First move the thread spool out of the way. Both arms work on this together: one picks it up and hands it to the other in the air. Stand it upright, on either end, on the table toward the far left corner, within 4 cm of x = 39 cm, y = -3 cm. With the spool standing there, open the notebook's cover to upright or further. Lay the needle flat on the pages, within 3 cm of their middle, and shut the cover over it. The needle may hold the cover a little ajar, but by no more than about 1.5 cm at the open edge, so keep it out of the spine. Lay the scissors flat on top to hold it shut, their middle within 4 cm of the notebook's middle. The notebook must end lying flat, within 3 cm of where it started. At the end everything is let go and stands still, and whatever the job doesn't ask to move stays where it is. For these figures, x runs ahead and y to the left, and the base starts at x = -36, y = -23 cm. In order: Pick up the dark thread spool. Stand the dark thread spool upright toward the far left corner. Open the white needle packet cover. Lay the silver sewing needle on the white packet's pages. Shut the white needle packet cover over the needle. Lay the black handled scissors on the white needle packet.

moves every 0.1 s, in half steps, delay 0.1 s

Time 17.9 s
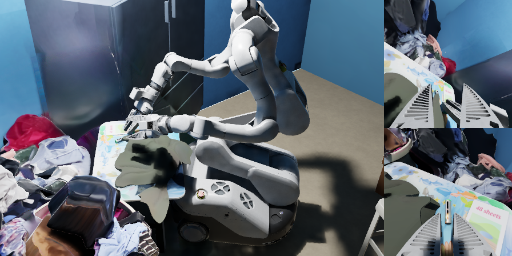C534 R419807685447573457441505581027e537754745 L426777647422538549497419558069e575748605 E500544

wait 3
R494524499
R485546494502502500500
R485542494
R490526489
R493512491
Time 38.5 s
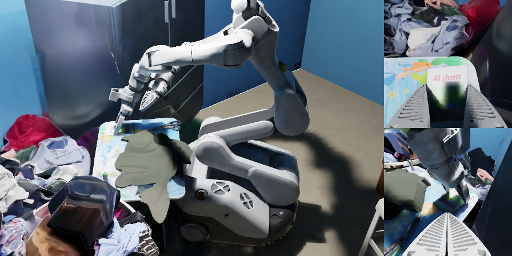C534 R433801724446556437426504567000e561735798 L401817704458591499496499600092e466681650 E500544

R498502498 L500496498508500501507
R495504495 L500490498518500501500
R491510491 L499486496529500502500
R490512489 L499482494537500503500
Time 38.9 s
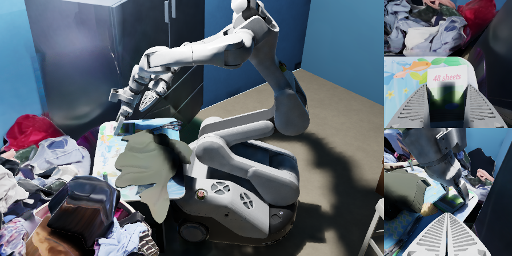C534 R432801723446556437426504567000e560736797 L401816705458590510497487599092e465680641 E500544

R488512490 L496480486539498504500
R488512490 L495482480539496504500
R490512489 L497484480539498504500
R490512489 L501490478537498503500e522528398
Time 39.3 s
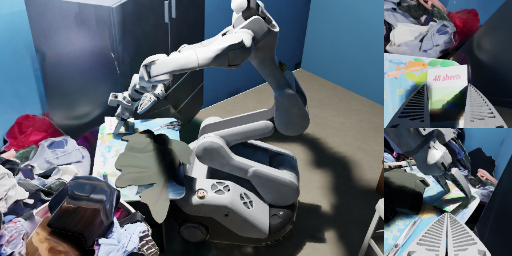C534 R430803721446556437426504567000e558738795 L401812706455582536498459591092e465680622 E500544

R495510493 L503498479522498501500e517524433
R495508495 L508504483516498498500
R495510495 L507498493516500500500
R495512495 L503496492518500501500
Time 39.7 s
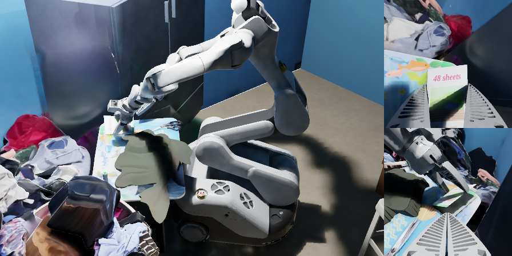C534 R428804720446556437426504567000e557739793 L401811703454575547497445584092e468684610 E500544

R497510496 L503498493512500500500
R497508494 L505502493508500501500
R495508493 L506498499510500501500
R497508494 L504502497508500499500
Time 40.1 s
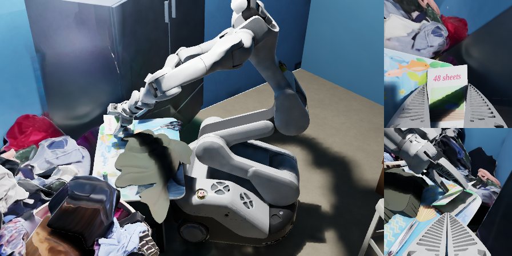C534 R427805718446556437426504567000e556740792 L401810703453570553498439579092e469685606 E500544

R500506498 L504502497
R502506500
R502506500
hold
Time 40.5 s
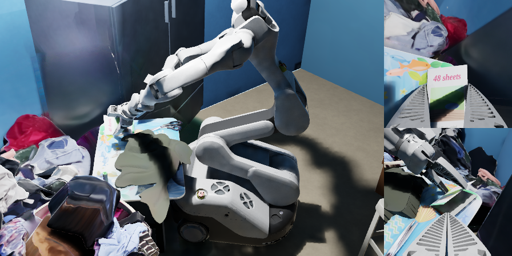C534 R427806718446556437426504567000e555741792 L401810702453570554497438578092e470686605 E500544

hold
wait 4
R488514486 L500500500500500500490
R476528471
R469524468
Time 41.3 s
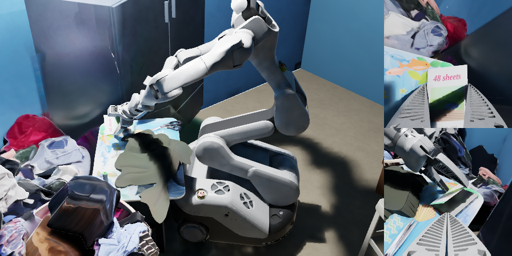C534 R425810716447557437426504567000e553742789 L401810703453570554498437578091e470686605 E500544

R469518470
R476508477
R482500484
R489498494 L500496502500500500518
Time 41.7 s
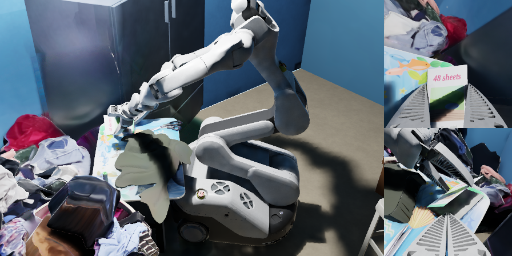C534 R421814712447557438426504567000e549745785 L401810703453570554498437578091e470686605 E500544

R495496495 L499492506500500500518
R497494496 L511474490500500500512
R498494498 L523456474
R498496498 L515456463493512505496
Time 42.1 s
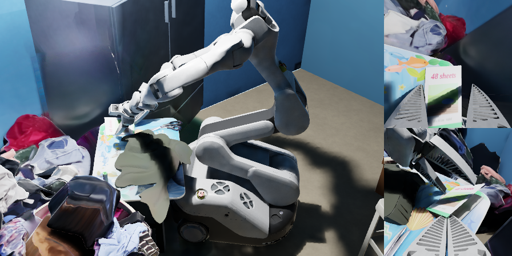C534 R421814711446557437426505567000e548745784 L405807702454570555497437578107e471683602 E500544

R498496498 L503460463487524508500
R498490498 L495464466483532509493
R500488498 L489466469483534509495
R499482496 L487470469483534509493e505464493
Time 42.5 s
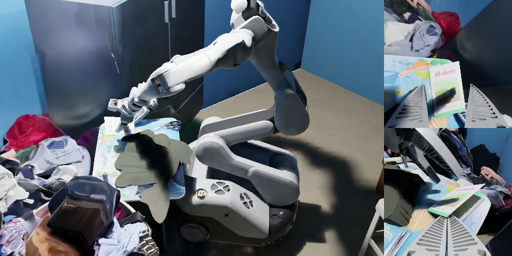C534 R421813710447556437426504567000e548745784 L406801695463574557517446582098e473675597 E500544

R498476498 L487472469483536507495e504470497
R495470497 L491476469483534507493
R495468493 L493478469483534507495
R496468486 L494480471483536507492
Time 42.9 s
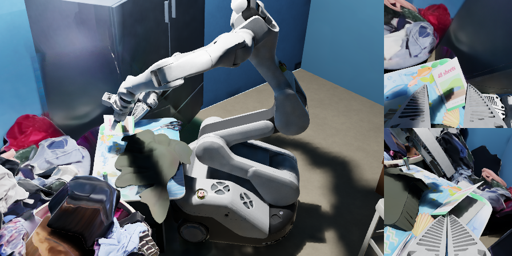C534 R422808708447556437425504567000e548745785 L405796689474579556540456580087e473668598 E500544

R497466482 L491482469483536509495
R499470478 L493484469483534509493
R499472476 L493488469483534507495
R498476474 L493490469483536507492
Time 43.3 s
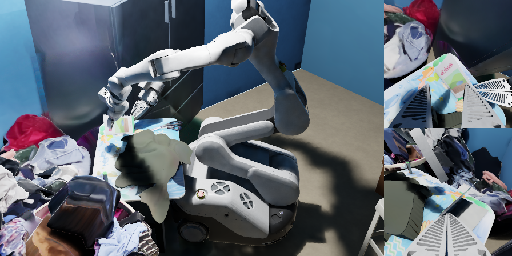C534 R422803703447556437426504567000e547745785 L405793683485584552562467571076e472663603 E500544

R498480472 L493494467483536509495
R498486474 L495496466483534509493e493490523
R502490473 L495498468483534507495
R503496479 L498504470483534507493
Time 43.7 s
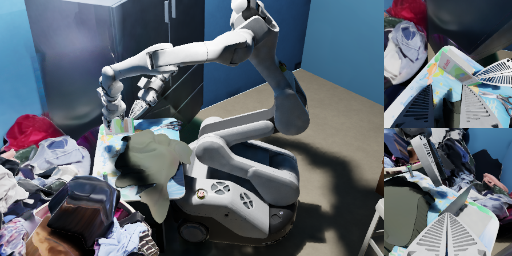C534 R422800698446556437426504567000e546746783 L405793677494589545580478556065e470659609 E500544

R502498486 L495506466483534509495
R501500492 L494504471483536509492
L494504471483536509495
L494504473485536508493e497498519
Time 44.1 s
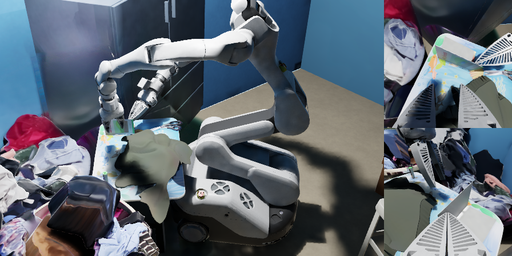C534 R422799696446556437426504567000e545746782 L405795669500594533593488536054e468658614 E500544

L494504473485536508495e496500515
L496508474485534506492
L498512474485536506495
L495512480485536508493
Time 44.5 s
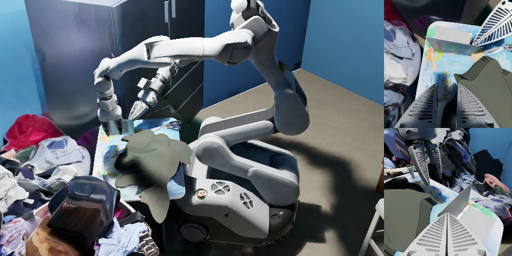C534 R422799696446556437426504567000e545746782 L405797663503597522599494512044e467658619 E500544

L496514484485536508495
L496516488483536507493
L497520490483536507495
L497524494485538506492e496512525
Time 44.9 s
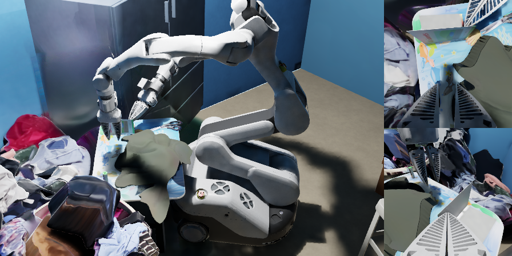C534 R422799696446556437426504567000e545746782 L404801660502600510599499487033e466659625 E500544

L499528496485538506495e495516523
L500532502485536506493
L502534502485534506495
L501522504490522503500
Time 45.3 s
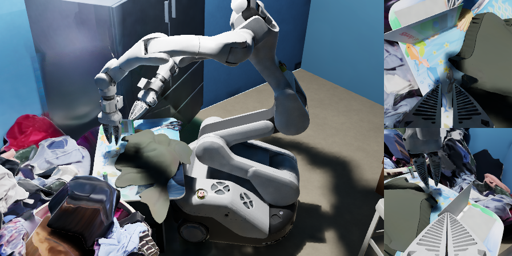C534 R422799696446556437426504567000e545746782 L404807659499600498593500463022e465661630 E500544

L499518504492520503495
L498518500490520503495
L500518502492520503500
L496514503494516503500
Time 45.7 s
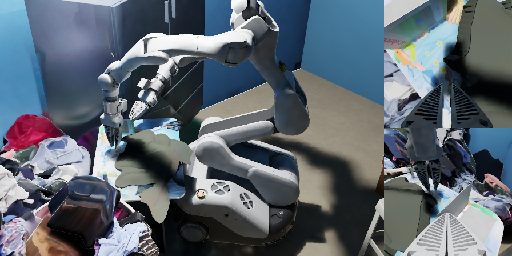C534 R422799696446556437426504567000e545746782 L405810659497600493587499451017e465663634 E500544

L496512503494514503500
L496512503494514503500
L498512502494514503500
L496512503494512503500
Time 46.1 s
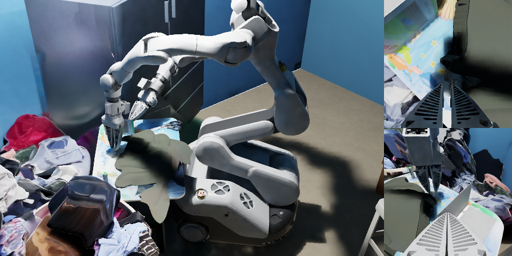C534 R422799696446556437426504567000e545746782 L405813659495599489583498444017e465665637 E500544

L496510503496510503500
L496504503500506502500e499504496
hold
hold
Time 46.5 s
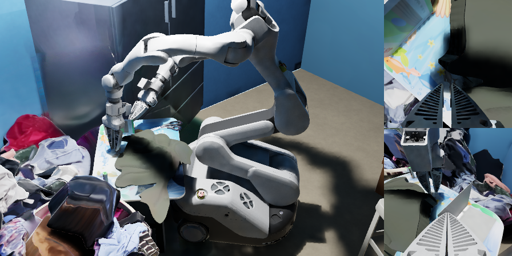C534 R422799696446556437426504567000e545746782 L404814660493599488581498441017e465665638 E500544

hold
hold
L498506502
L499510504
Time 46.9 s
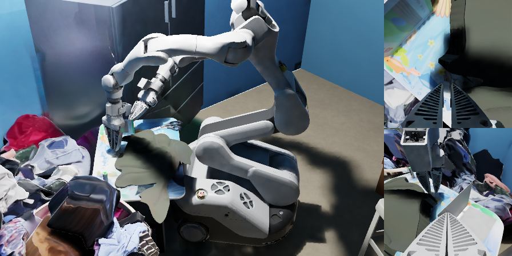C534 R422799696446556437426504567000e545746782 L404814660493599488580498440017e465666638 E500544

L499512504
L499508504
L498508502
L496508503
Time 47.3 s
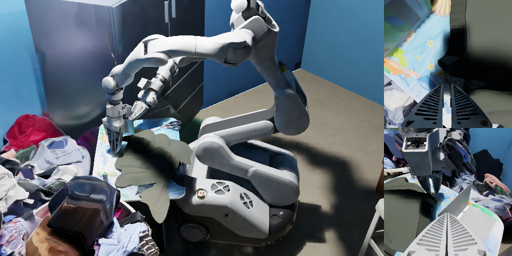C534 R422799696446556437426504567000e545746782 L404816660493599488580498440017e465667638 E500544

L498506502
L498504502
L498504502
L498502502
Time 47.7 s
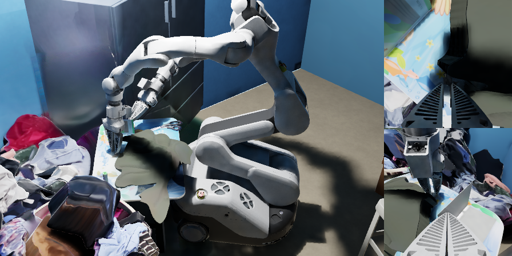C534 R422799696446556437426504567000e545746782 L404818660493599488580498440017e465668639 E500544

hold
hold
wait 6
L498504500
L498508500
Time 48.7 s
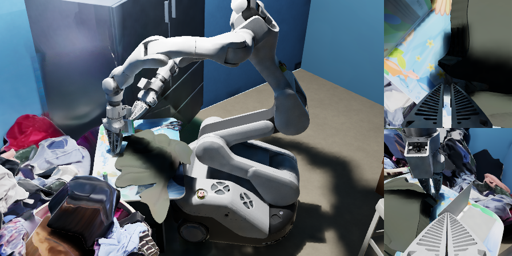C534 R422799696446556437426504567000e545746782 L404818660493599488580499440017e465669639 E500544

L502506500498500500483
L502504500498500500483
hold
hold
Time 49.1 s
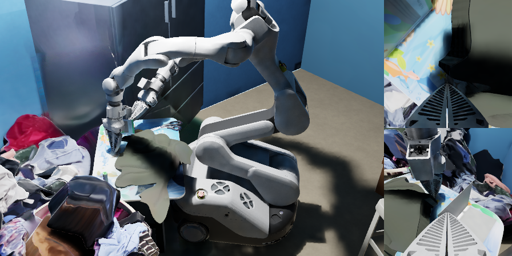C534 R422799696446556437426504567000e545746782 L404818660493599488580498440000e465669639 E500544

hold
hold
R507500521500498498505 L501484496
R512500543500498498505 L501468496
R513498545505492503506 L497456496502488502500
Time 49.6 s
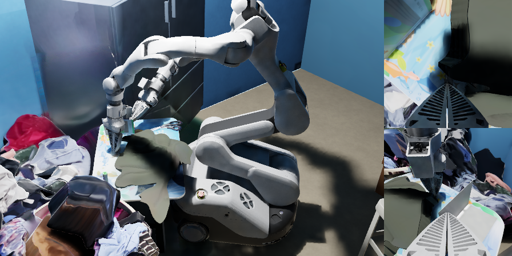C534 R423799700447557437425505566000e546745784 L404816661493599488580498440000e465667638 E500544

R520502529511482506506 L497454496507478503500
R518502516514476510507 L496456499509470505500
R513496508516474510506 L495460497509464507500
R511496506516474510505 L495464497509464507500
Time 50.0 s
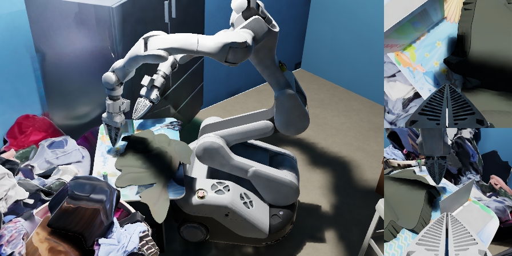C534 R428800702455560434416496554003e546741790 L404808660492599491590504457000e466661633 E500544

R509494507516474512505 L497466496509464505500
R511496506516472512505 L498466498509462505500e504486459
R511496506516472510500 L498468500509462505500e504490459
R509494507516474510500 L504478497511462505500
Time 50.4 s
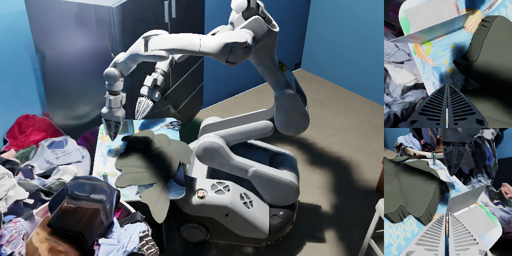C534 R432800703464564433408485535004e542737793 L403801661489599496598510482000e467657627 E500544

R509494507516474512500 L505480503511464505500
R511496506516472510505 L505482507508464503500
R513496506516472510505 L506484511508462503500
R511494505514474512500 L506486515509462505500
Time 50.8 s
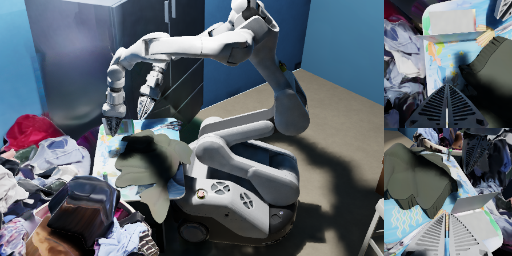C534 R435800703472570434404476515008e538734795 L403796664486599501599514509000e467657622 E500544

R513498504514474510500 L508490515508464503500
R515500504516472510500 L510492515508464503500
R513496504516472510500 L509492517508464503500
R512496502516472510505 L510494517508464503500
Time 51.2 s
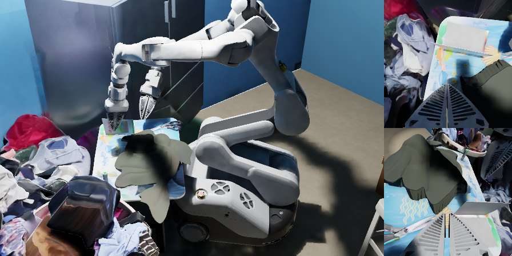C534 R439801704480575437405469494008e534731795 L404792669481598504592516535000e467659618 E500544

R512496502516472510505 L509496517508464503500
R512496502516472510500 L508496515508464501500
R512496502516472510500e483496494 L507494517508464503500
R514496502514472510500 L505492521509464505500e500500500
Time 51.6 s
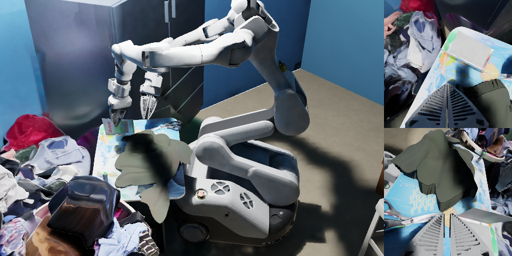C534 R442801705487581443411465472012e530730795 L406790673477597505579515559000e467663616 E500544

R514498500514474510500 L503490524509466505500e500496502
R508500503509484507500 L494486517507480503500
R508498499507486505505 L496488517507484503500
R510500503509484505505 L500490516507480503500
